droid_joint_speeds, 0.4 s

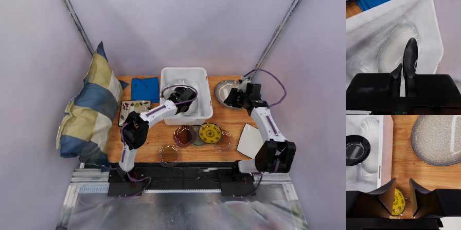R joints -4 80 65 -25 -17 7, 386 -283 191, 74 23 -63, 6 -96 -28, 35. L joints -46 115 96 -34 -49 -96, 432 8 167, 81 24 -53, 57 -49 66, 4. Camera -168 54 963, 51 -1 -86, 0 -100 1

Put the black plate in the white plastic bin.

[-0.13, -0.24, -0.40, 0.12, -0.22, 0.16, 0.59, 0.20, 0.46, 0.50, -0.17, 0.03, -0.04, 1.00]
